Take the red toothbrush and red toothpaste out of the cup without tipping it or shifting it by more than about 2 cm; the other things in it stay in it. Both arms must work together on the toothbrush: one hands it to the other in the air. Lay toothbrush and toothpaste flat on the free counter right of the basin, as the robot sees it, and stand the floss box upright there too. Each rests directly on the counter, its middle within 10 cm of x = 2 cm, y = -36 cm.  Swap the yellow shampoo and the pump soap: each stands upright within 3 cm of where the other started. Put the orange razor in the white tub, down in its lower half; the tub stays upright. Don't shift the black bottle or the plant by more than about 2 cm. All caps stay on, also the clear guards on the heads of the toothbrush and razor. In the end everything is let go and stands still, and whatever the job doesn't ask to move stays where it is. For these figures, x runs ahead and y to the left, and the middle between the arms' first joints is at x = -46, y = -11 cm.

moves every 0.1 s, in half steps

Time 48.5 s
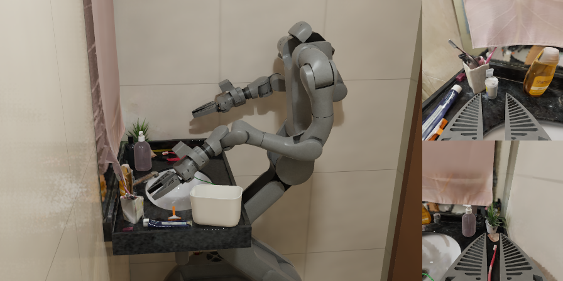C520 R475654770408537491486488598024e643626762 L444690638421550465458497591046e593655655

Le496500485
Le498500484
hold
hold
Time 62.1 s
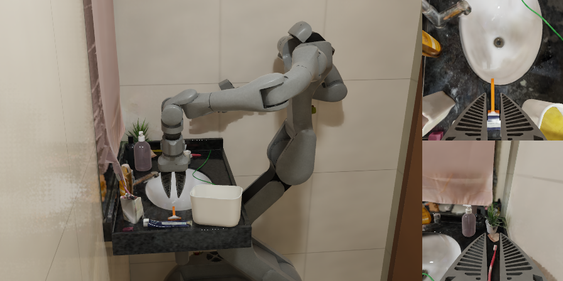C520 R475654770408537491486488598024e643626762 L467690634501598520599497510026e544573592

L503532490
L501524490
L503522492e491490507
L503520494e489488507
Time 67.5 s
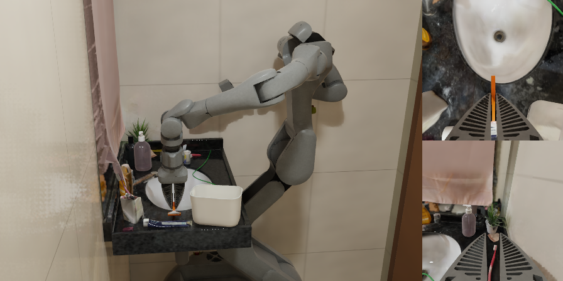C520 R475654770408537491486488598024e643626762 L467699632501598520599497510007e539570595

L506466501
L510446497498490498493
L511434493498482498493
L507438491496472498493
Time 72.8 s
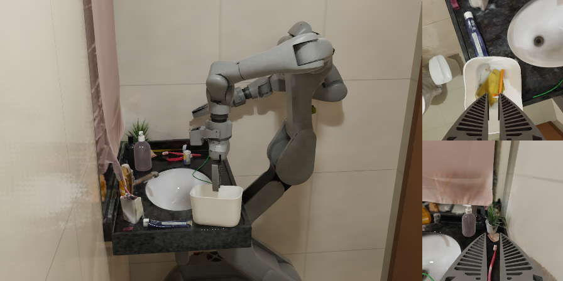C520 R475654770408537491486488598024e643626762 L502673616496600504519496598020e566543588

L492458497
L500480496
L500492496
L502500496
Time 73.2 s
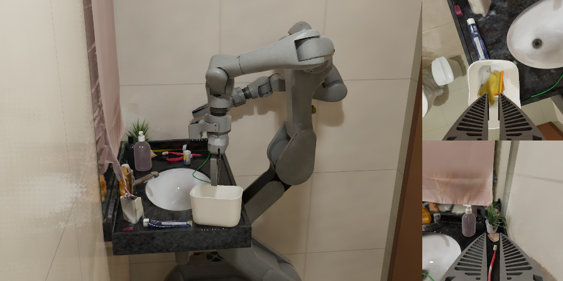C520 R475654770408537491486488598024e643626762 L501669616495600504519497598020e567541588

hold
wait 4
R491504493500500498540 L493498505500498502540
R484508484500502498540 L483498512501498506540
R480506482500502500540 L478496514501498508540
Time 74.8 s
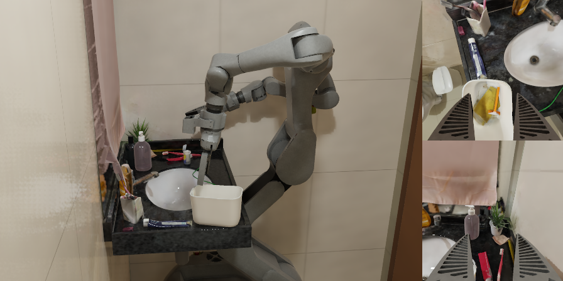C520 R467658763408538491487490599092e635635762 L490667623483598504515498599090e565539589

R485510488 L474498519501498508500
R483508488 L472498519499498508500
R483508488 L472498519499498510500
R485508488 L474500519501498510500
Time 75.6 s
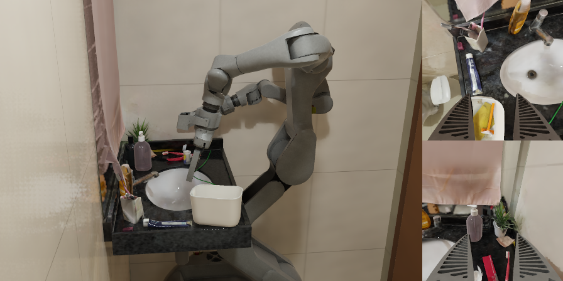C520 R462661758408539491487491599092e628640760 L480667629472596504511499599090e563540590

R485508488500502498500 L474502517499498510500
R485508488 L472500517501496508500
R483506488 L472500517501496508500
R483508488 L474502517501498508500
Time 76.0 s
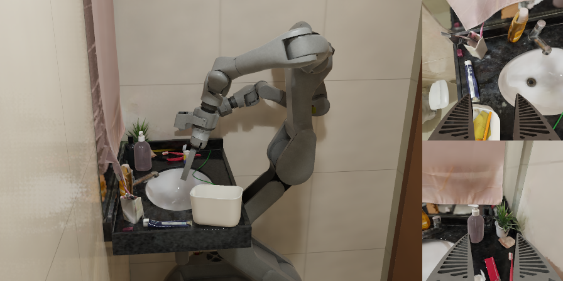C520 R459663755408539492487492599092e625642759 L475667632466594504509499600090e561540590

R485508490498502500500 L476502518499498508500
R485508490e484508482 L474502517499498510500
R485508488 L476502520501498510500
R486508484 L474502519501498510500e485496510
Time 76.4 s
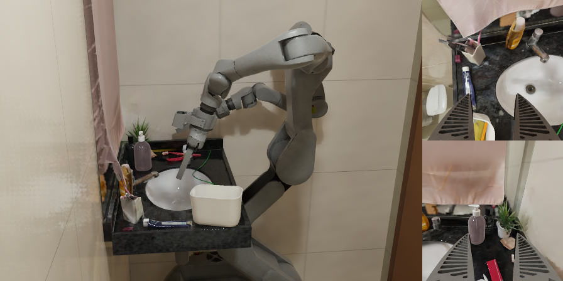C520 R456665753408539492488492599092e622643756 L470667636460592503507500600090e558541591

R485508486498500498500 L474502517499498508500e481494512
R483506488 L472502517499498508500
R483506488 L474504517501498510500
R485508488 L478504518501498510500
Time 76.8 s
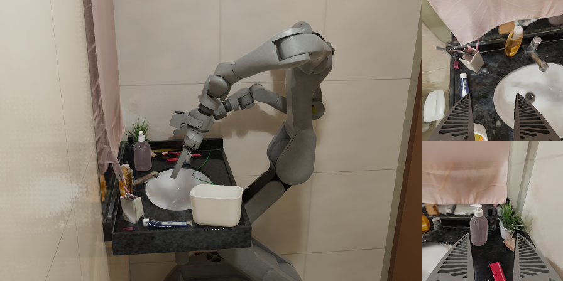C520 R453666751409540492488493599092e618645755 L465668639455589503505500600090e555541593

R485508488 L478504520501498508500e481498512
R485506488498502500500 L474504517499498508500e474498515
R483506488 L474504517499498508500
R483506488 L476506520501498510500
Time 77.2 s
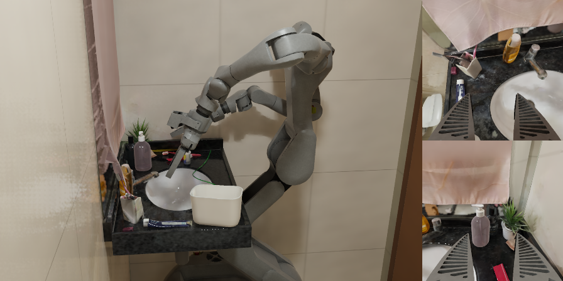C520 R450668748409540492489494599092e616646753 L460668642450586502503500600090e551541595

R483506488 L476506520501498510500
R483506486 L476506520501498508500
R485506488500502500500 L476506518499498508500
R485504488 L476506516499498508500e472502519
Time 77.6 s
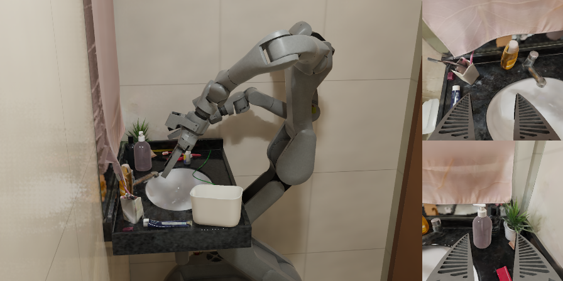C520 R448670746409541492489494599092e613647752 L455669645445583501501500600090e547543597

R483504488498502500500 L476508518501498510500e470502521
R483504488 L476508520501498510500
R483504486 L478508522501498508500
R483506486e480508502 L476508520499498508500
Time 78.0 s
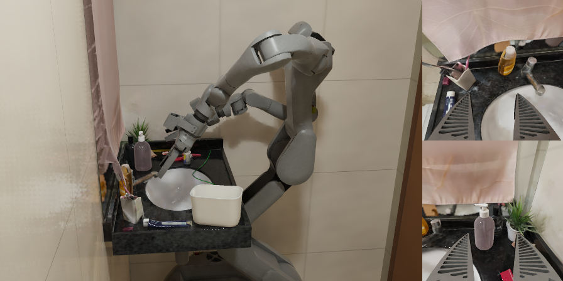C520 R445671744409541493490495599092e610648750 L451671648440580500500499600090e541545600

R483504486498500500500e477508504 L474508517499496510500
R483502486 L476508516501498510500
R485504486 L478510518501498508500
R486508484 L476508518501496508500e469508529
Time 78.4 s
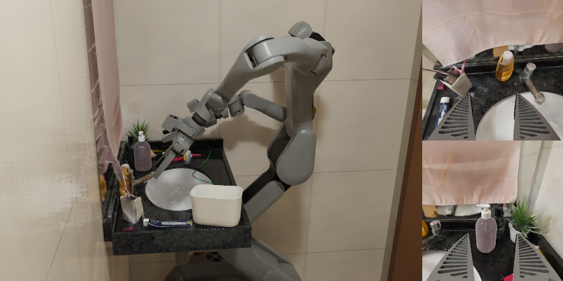C520 R442672741409541492490496599092e607649750 L446672651435576499498499600090e536548603

R484508484498502498500 L476510518501498510500e466508533
R484504484 L476510518499498510500
R483504486 L476510518499498510500
R483506488e481506504 L476510518501498508500
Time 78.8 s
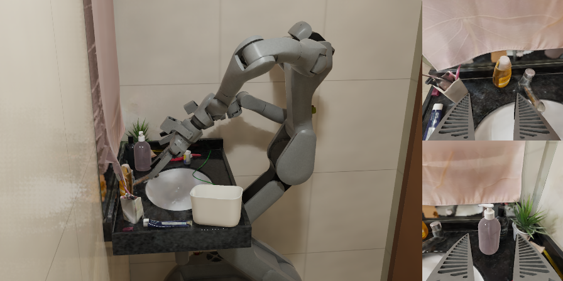C520 R439674739409542493491497600092e603649748 L442674654430572498496499600090e530551609

R485506488e483506506 L478510516501496508500
R489504489 L478508516501496508500e472512533
R493500491 L482510516501498506500e472508535
R493498493 L482506514501500506500
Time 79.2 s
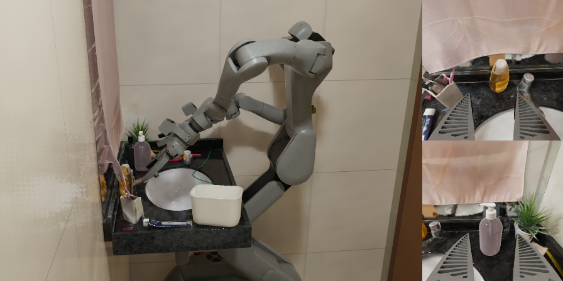C520 R437675737410542493491497600092e601650748 L438676657427568497494498600090e525554614

R495498493 L485506512499498506500
R495498493 L487508511499498506500
R495498493 L487504513501500506500
R494498495 L487504509e482500532
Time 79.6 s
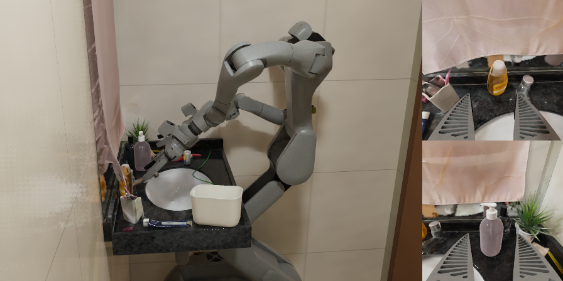C520 R437675737410542493491497600092e601650748 L436678658425566496493498600090e523556617

R494498495e493504511 L487502509502498504500e482496538
R496498496e493506511 L485494510499498506500
R496496496 L489498509
R497498494 L491504505500498504500
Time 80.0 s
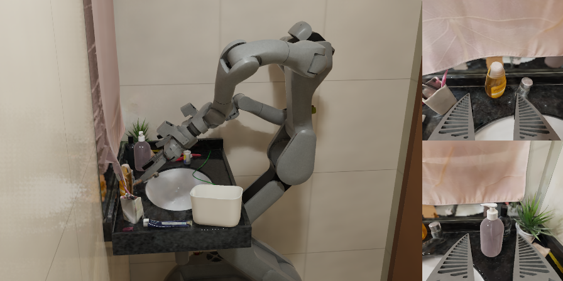C520 R436676736410542493491497600092e600651749 L433678659423564495492498600090e520556622

R496498496 L491502505
R496498496498500500500 L491502507502500504500e487500531
R496498496 L489500509e486496535
R496500498 L489494509
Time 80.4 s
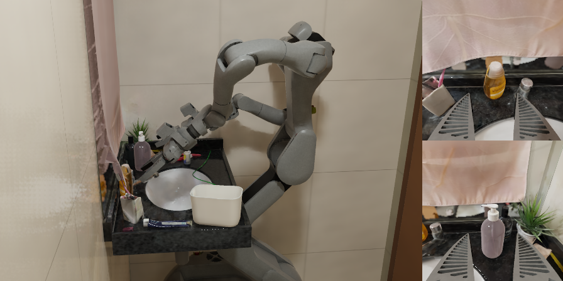C520 R436675736410542493491497600092e599651749 L432679660422563495492498600090e518557626

L489496507500498504500
L489500505500498504500
Re497504512 L491504507502498504500
Re497504512 L491502507e491502529
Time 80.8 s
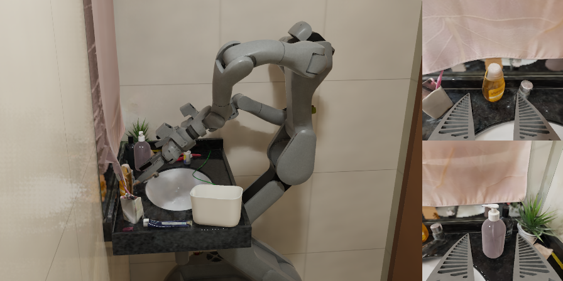C520 R435675735410542493491498600092e599651750 L431680661421561494491497600090e517558629

L493500507e491496531
L493492507
L496494502
L498496498
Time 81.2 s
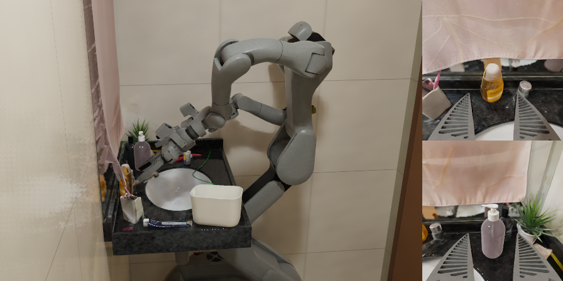C520 R435675736410542493491498600092e599651750 L430680662421561494491497600090e516558632

hold
hold
hold
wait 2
R490504497500504500500 L492508499
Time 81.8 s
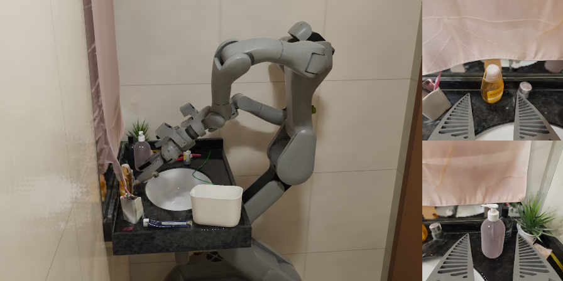C520 R435676736410542493492497600092e598651750 L430679661421560494491497600090e516558632

R478510496500508500500 L482514498
R473506493500508502500 L480518498
R470502495500506502500 L480518500
R470504497500506502500 L480520498
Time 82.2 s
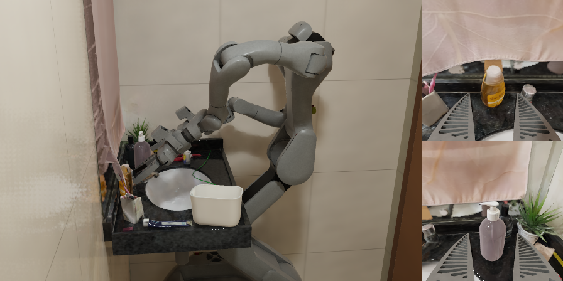C520 R431679735410543498496497600092e594651747 L425682661420560494490497599090e515560633

R470502497 L478520498
R470504497498506502500e472504499 L480520500
R472502501498506502500e474504501 L482518500
R472502499 L482520500
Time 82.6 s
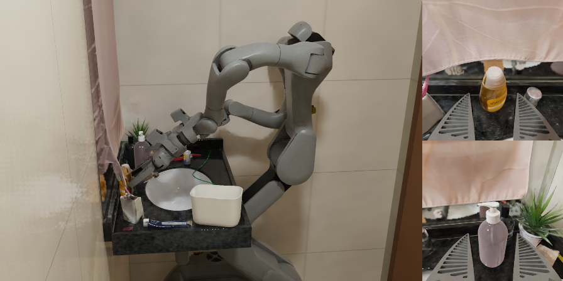C520 R426681735410543500499498600092e589651746 L421685660420560494490497599090e515563633

R470504499 L480520500
R470506503 L480520500
R470506499 L480522500
R476502497 L486518501
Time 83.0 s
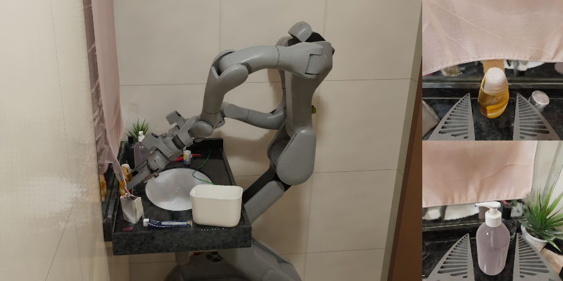C520 R421683735410543501500497600092e585652745 L417688659420560494490497599090e514567635

R476502499e477504510 L486518501
R472504499e472504513 L482518502
R473502505 L484518502
R483498504502500502460 L494512501500500500460
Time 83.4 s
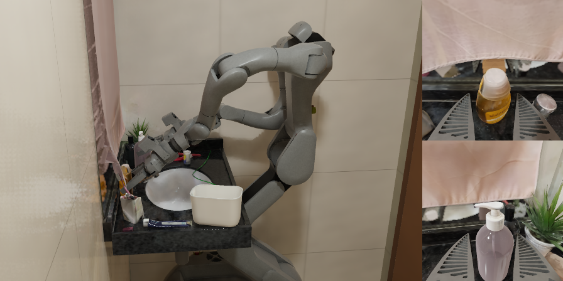C520 R417685735410543500499498600084e581652747 L414691659420560494490497599081e514569636

R494494503500502502460 L500506502500500500460
R498494502500502502460 L500502502500500500460
R498494500500500502460 L500502502500502500460
R498494500500500502460 L500502502500502500460
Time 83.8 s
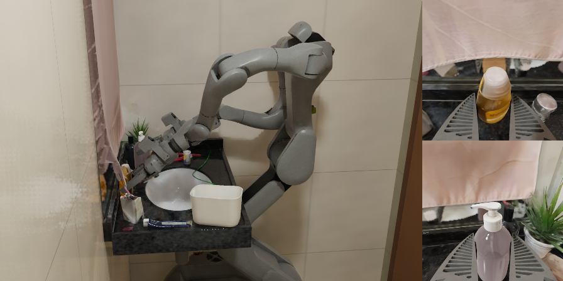C520 R416685735410543501500497600072e581652747 L414691659420560494491497599069e513569636

R498494500500500502460 L500502502500500500460
R504484496 L508488499
R511474491 L515472496
R520460486 L525452491
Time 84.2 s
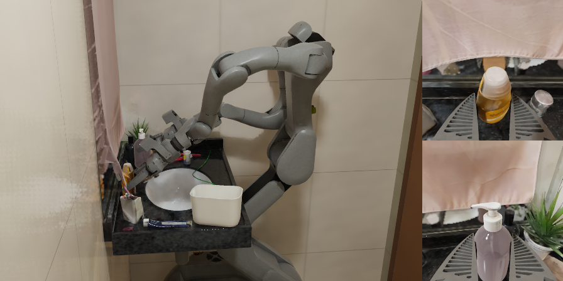C520 R417681734409542501500498600072e581652746 L417689659421561494491497600069e514567635

R526452487500498498490 L530440487
R519458490 L527452489
R513470493500498500490 L521464490
R511476493e499504510 L519474490
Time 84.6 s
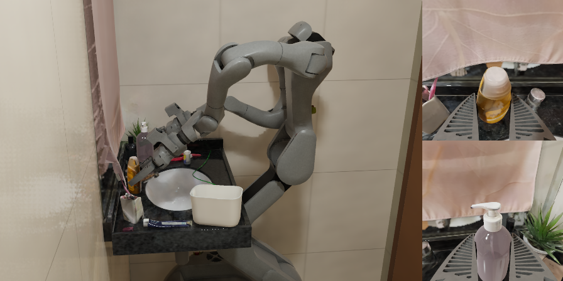C520 R420673732409542500499498600072e582652745 L423682657421561494491497600069e516560631

R511476493500496500490e497504512 L519476490
R508480497 L515478492
R506478497 L517480492
R507476495500496498490 L519480492
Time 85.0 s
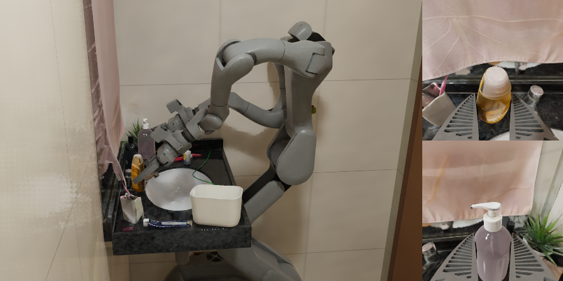C520 R422669732409542498497498600072e582652747 L427680655421561494491497600069e517557628

R507472493 L521480490
R505472490500496500490 L521480490
R505476492 L517482492
R505482490 L517482492
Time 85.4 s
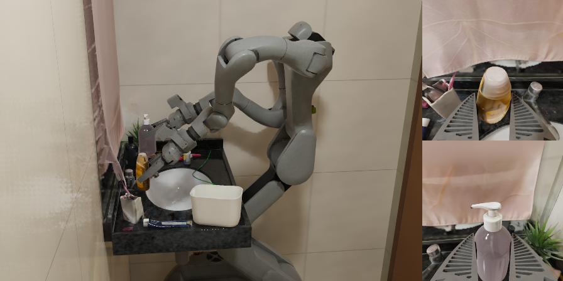C520 R423664731409542497495497600072e580652746 L432678653421561494491497600069e519554626

R505484492500496500490 L519480490
R505486494e493502511 L521480488
R505486494 L519480488
R502488500 L517482490
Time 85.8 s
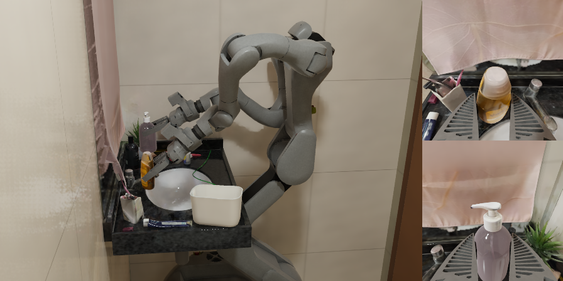C520 R424661730409542496494497600072e580652747 L437675651421561494491497600069e521552624

R502492496 L515482488e512492477
R500498496 L516482484e515492471
L518486478
L520484482
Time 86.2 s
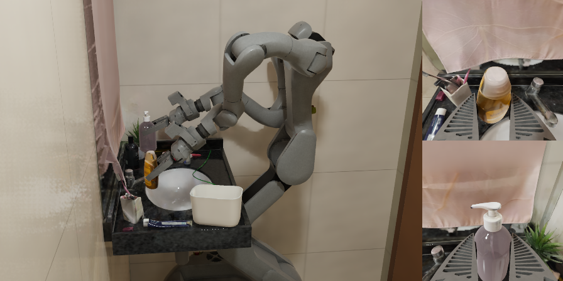C520 R424661730409542496494497600072e579652747 L441673648421561494491497600069e523550620

L516484486
L512484483
L510484479
Re497504512 L510482481e524496464
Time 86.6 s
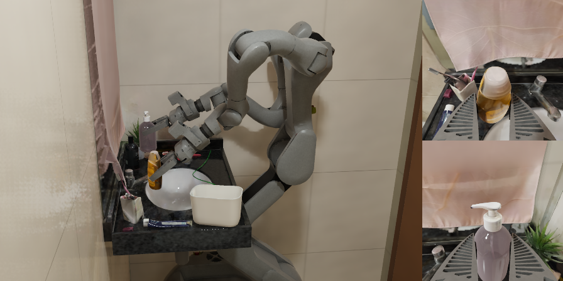C520 R424661729409542495493498600072e579652747 L444672644421561494491497600069e526548616

Re497504512 L510482483e526500461
R499498506 L512490479
L507492487
L505490490
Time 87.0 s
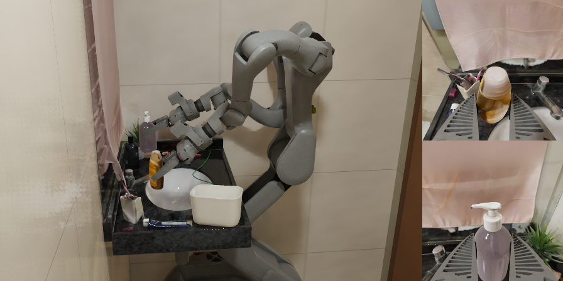C520 R424661729409542495493497600072e579653748 L446670640421561494490497599069e530548611

L505490490e523504468
L505490488e528508461
L506492485
L505492488
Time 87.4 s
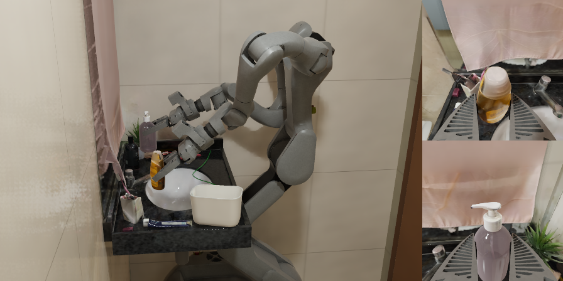C520 R424661729409542495493497600072e579653748 L448669637421561494490497599069e534549606

L503492492
L503492494e528512467
L503492494e532516461
L505496488
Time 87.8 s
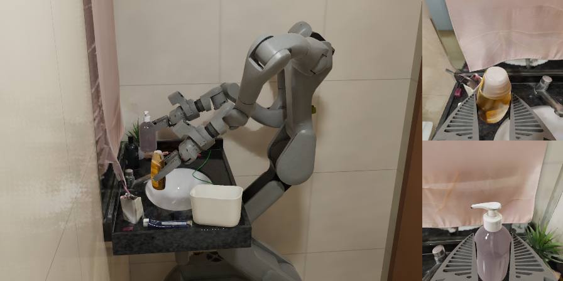C520 R424661729409542495493497600072e579653748 L449669636421560494491497600068e538550601

L505496492
L500494496e527514473
L500494496e534518467
L505498488
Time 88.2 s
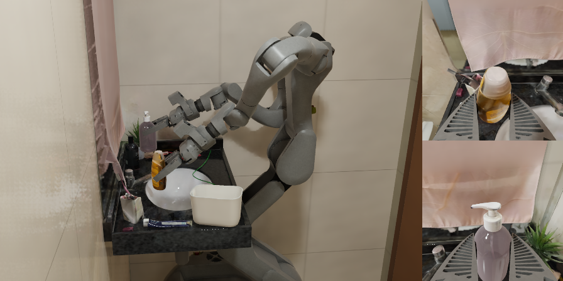C520 R424661729409542495493497600072e579653749 L449668634421561494491497600068e543552596

L505496488
Re497502512 L503492492e533516473
Re497502512 L500492496e540522468
R498498502 L505498492
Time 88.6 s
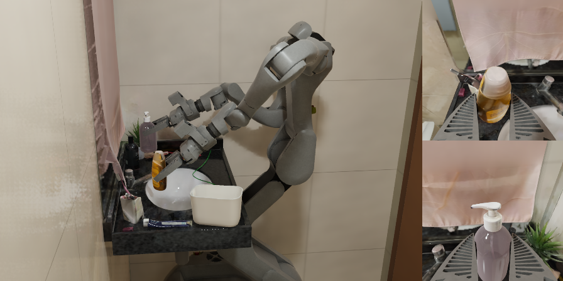C520 R424661730410542495493497600072e578653750 L450668633420560494491497600068e548554592

L504500496
L500496500e511508491
L498496502e509506493
L500496502500500502460
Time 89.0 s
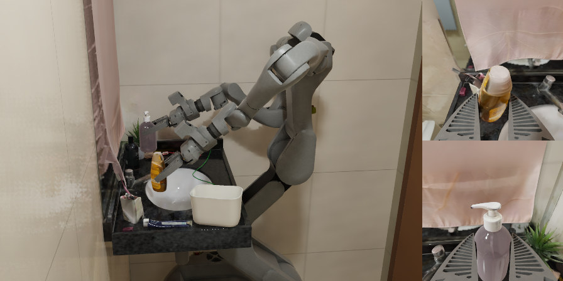C520 R424661730409542495494497600072e578653750 L450668632421560494490497600061e550555591

L500496502500500502460
L500496502500500500460
L500498500500500500460
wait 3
R501498486500496500490
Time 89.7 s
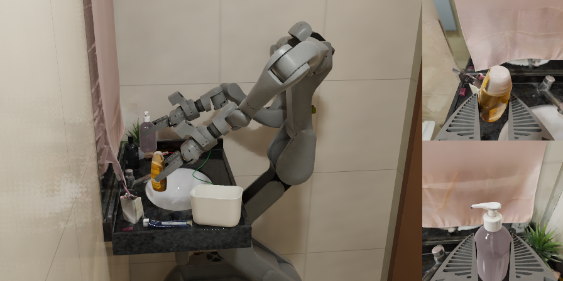C520 R424661729409542495493497600072e578653750 L450667632420560494490497599061e550555591

R503498474
R503500470500494500490
R503502472500494500490
R501500470
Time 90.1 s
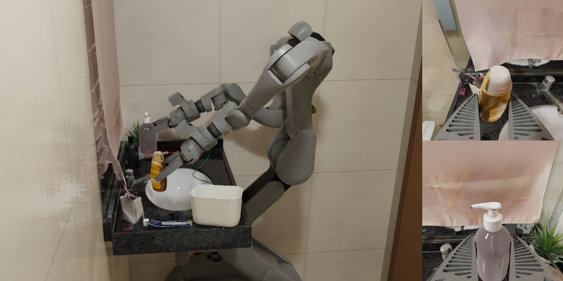C520 R425661723410542492489497599072e578653750 L450667632420560494490497599061e550555591

R501498468500494500490
R501496474
R503500472500494500490
R503502470
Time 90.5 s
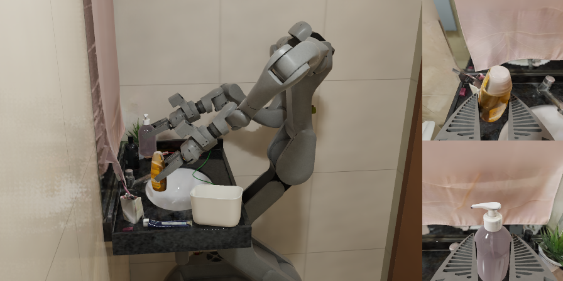C520 R425661717410542488486497599072e577653749 L450667632420560494490497600061e550555591

R503500470500496500490
R502498480500496500490
R500496482
R503498474500496500490
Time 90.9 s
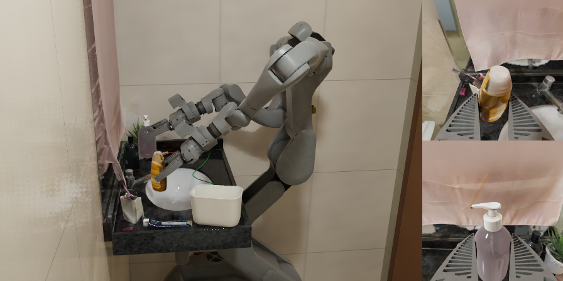C520 R425660711410542486483498599072e577653748 L450667632420560494490497600061e550555591

R503500470500494500490
R503500472
R503500470500494500490
R501498472
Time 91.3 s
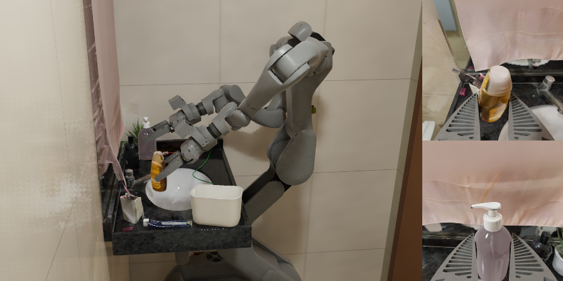C520 R426660705411542482480498598072e576652747 L450667632420560494490497600061e550555591

R501498470500494500490
R500496478
R502498478500496500490
R503500472500496498490
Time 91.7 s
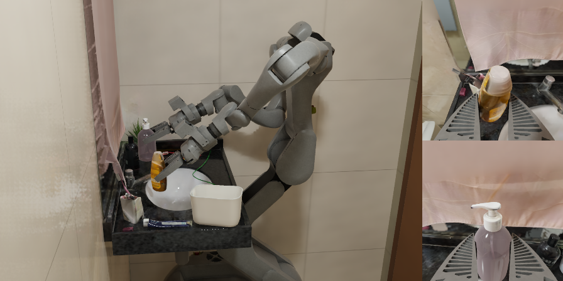C520 R426660700412542480477498597072e575652747 L450667632420560494490497600061e550555591

R503500470500494500490
R503500470e492500501
R503500470500494500490
R501498472
